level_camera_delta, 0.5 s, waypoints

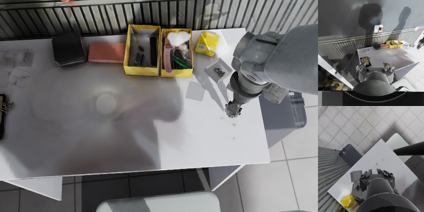R 210 883 328, 0 100 0, -59 1 -80, 27. L -459 715 143, 25 58 77, 96 -2 -29, 89. Camera 915, 0 93 37, 100 0 0

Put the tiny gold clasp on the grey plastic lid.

R507507476500498500499 L500500500500500500501
